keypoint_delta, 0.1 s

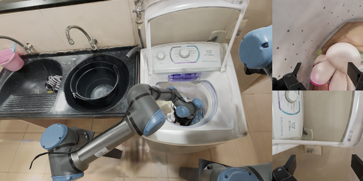R 384 443 404, 4 47 88, 2 -88 47, 88. L 166 1167 275, -40 87 -30, -22 22 95, 76. Camera 821, -12 87 47, 99 14 0

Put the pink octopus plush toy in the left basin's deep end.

R500500500500496502500504498 L523526492531511491510500500
